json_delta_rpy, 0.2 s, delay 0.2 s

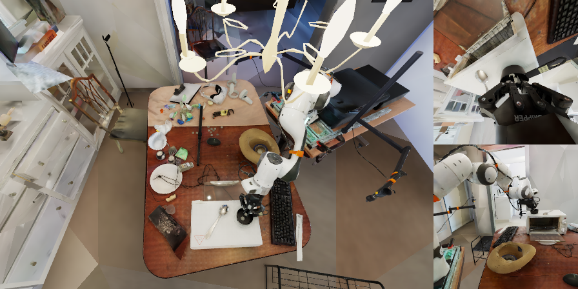R 764 454 246, 43 28 -86, -54 84 1, 16. Camera 991 578 1195, -24 -49 -84, -90 43 0

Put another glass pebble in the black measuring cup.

{"arm": {"grip": 0.00}}
